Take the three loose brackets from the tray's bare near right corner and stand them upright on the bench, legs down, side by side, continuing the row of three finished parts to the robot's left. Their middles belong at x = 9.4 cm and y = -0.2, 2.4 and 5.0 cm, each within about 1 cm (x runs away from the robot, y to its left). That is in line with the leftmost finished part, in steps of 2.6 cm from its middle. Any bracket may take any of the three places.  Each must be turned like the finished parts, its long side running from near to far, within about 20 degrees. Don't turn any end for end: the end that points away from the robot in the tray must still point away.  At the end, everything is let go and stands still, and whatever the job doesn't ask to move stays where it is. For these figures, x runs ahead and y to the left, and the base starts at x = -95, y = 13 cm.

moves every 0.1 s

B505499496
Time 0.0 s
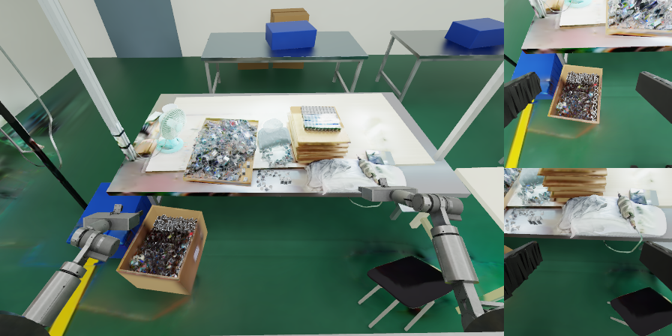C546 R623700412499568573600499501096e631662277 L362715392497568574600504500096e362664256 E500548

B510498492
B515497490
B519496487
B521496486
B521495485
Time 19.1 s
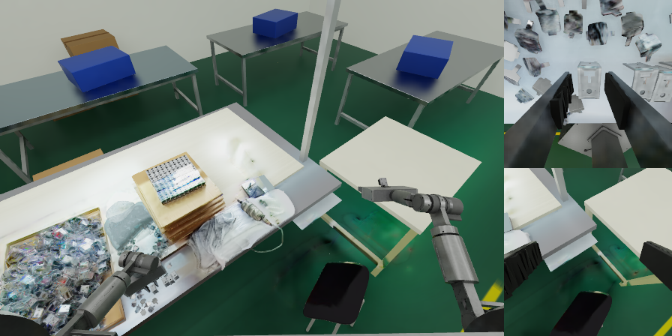C547 R629706411500568573600499501096e637668275 L390783334499600501581500559031e391670262 E500548

L500490500500500500514
L501487500500500500514
L501487500
L500487500
L500487500
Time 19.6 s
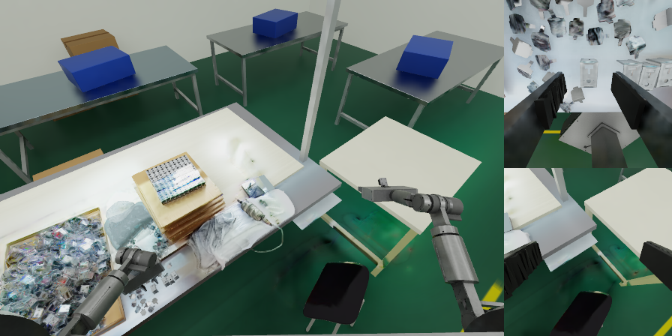C547 R629706411500568573600499501096e637668275 L390776334499600501580500559045e391671259 E500548

L501490500
L501495500500524500500
L500499500500548500500
L498500499500551501500
L498500500500551501500
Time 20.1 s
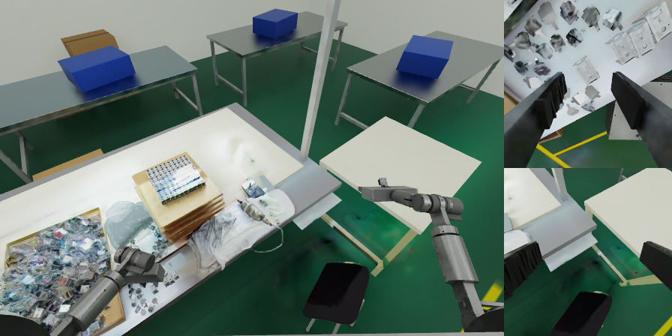C547 R629706411500568573600499501096e637668275 L390774334500600501600500504045e385671258 E500548

L498500500500551500500
L498500500500551501500
L498500500500528501500
L498500500500504500500
hold
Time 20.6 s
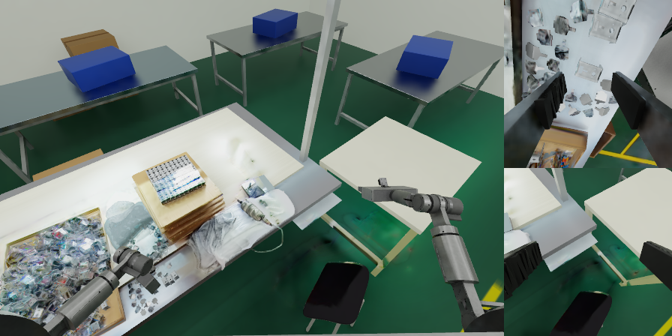C547 R629706411500568573600499501096e637668275 L390774334500600501582500443045e373670258 E500548

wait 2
L486502494500502500500e490500494
L451506480501507501500e466498478
L416505467502513503500e441492462
L403497462503517504500e430483457
L413489467503517504500e437479462
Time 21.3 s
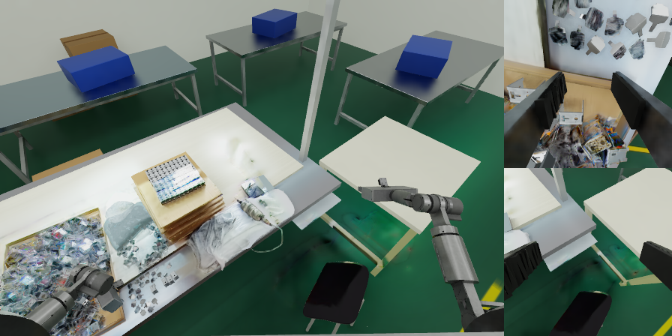C547 R629706411500568573600499501096e637668275 L355774320497600505567506426045e352666244 E500548

L443489480501511503500e459483477
L478496492500504501500e485493492
L496499499
hold
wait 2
L500506500
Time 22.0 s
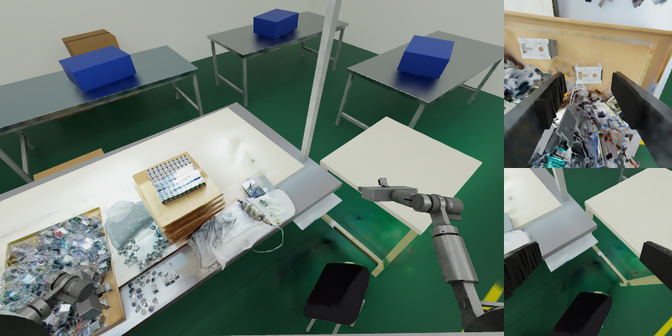C547 R629706411500568573600499501096e637668275 L345772317496600506561507421045e343662239 E500548

L500512501500499500500
L501513501
L501511501501499500500
L500511501
L499513501
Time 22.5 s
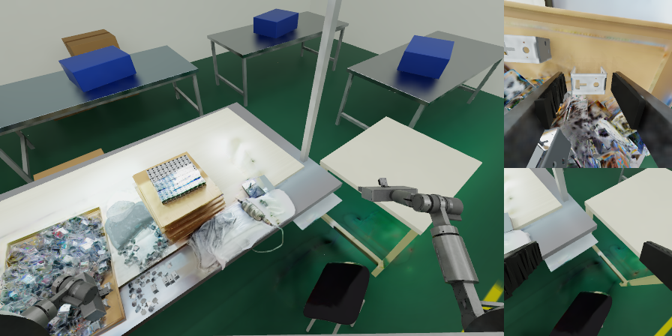C547 R629706411500568573600499501096e637668275 L345779317496600507563508422045e346664241 E500548

L500509501
L501505500
L500503500500500500479
L500500500500500500479
L500500500500500500491
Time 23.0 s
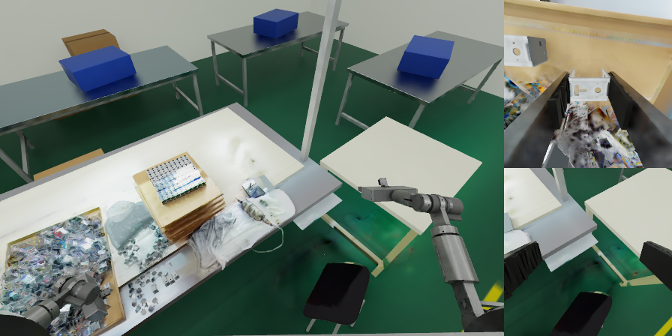C547 R629706411500568573600499501096e637668275 L345782318496600507563508423033e347664242 E500548

L500500500500500501491
L500500501500500500491
L501494500
L500488500
L499487500
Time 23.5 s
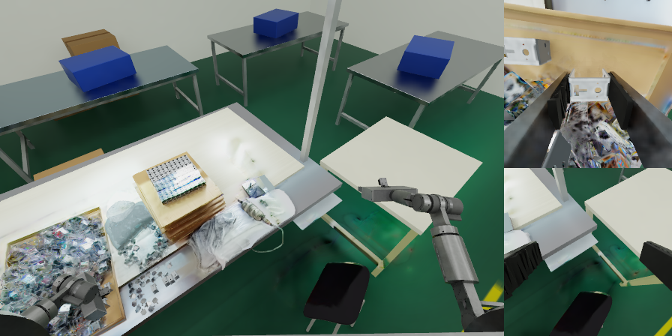C547 R629706411500568573600499501096e637668275 L345778318496600507563508422033e346664241 E500548

L499486500
L499486500
L500487500
L500489500
L499489500
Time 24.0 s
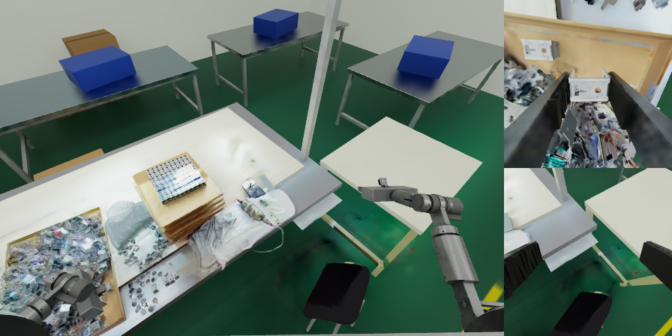C547 R629706411500568573600499501096e637668275 L345771318496600507563508422033e343662238 E500548

L499487500
L500486500
L500487500
L499487500
L499486500
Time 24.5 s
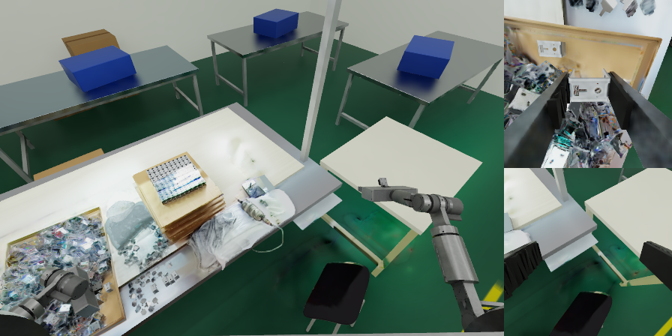C547 R629706411500568573600499501096e637668275 L345764318496600507563508422033e341661237 E500548

L499488500
L499495500
hold
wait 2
L510506503499500500490e508505506
L538521511497499499490e528514521
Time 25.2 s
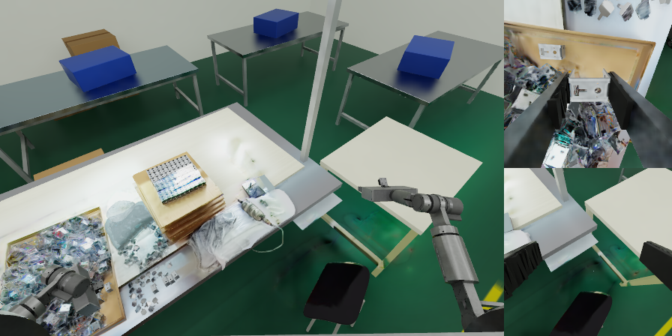C547 R629706411500568573600499501096e637668275 L346763318496600506563507422033e342661237 E500548

L571533522496499497490e549521538
L592532533496502496490e563520550
L597521541498504497490e566513555
L584509539499504499490e557505548
L553501526500503500490e536500532
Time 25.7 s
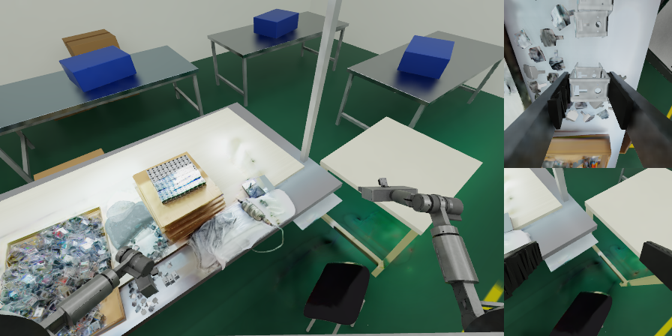C547 R629706411500568573600499501096e637668275 L391777335500600500560500420033e372670262 E500548

L520499511e513499512
L504500502
hold
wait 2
L500504501
L500508502
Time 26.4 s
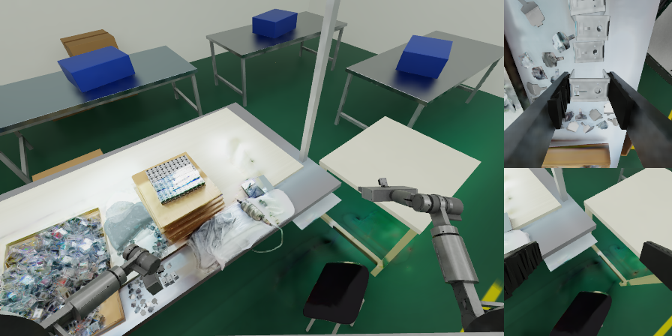C547 R629706411500568573600499501096e637668275 L396778338500600500559500419033e376669266 E500548

L500510501
L500512500
L500512500
L501510500
L501509500
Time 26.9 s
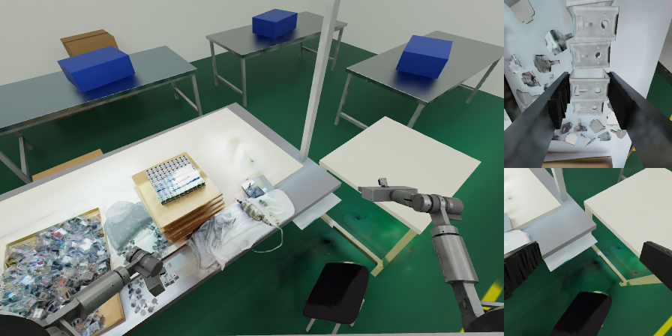C547 R629706411500568573600499501096e637668275 L396784338500600500559500420033e377669269 E500548

L500509500
L500506500
L500503500
L500504500
L500503500499500499514
